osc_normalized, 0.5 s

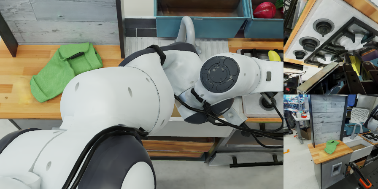R 648 -516 106, 37 -53 -76, 82 58 0, 11. Camera 230 -196 922, 41 0 -91, 0 -100 0

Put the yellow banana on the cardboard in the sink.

[-0.039, 0.065, 0.003, 0.023, 0.002, -0.039, 1.00]
